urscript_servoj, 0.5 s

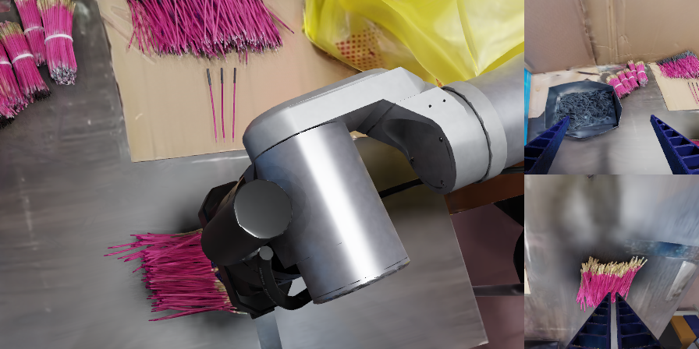R joints -68 -20 74 -99 -60 79 92, 239 78 68, -4 10 -99, -100 0 4, 8. L joints 24 36 28 -142 55 58 97, 352 328 237, 81 -20 -56, -26 -97 -3, 103. Camera 226 141 715, 13 -21 -97, -37 -92 15
servoj([-1.1807, -0.3409, 1.2859, -1.7248, -1.0459, 1.3838, 1.6065]) # right
rq_move(235) # right
servoj([0.4192, 0.6352, 0.4809, -2.4710, 0.9671, 1.0075, 1.6958]) # left
rq_move(0) # left

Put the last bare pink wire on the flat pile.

servoj([-1.3074, -0.4837, 1.4478, -1.8639, -1.1689, 1.3146, 0.6896]) # right
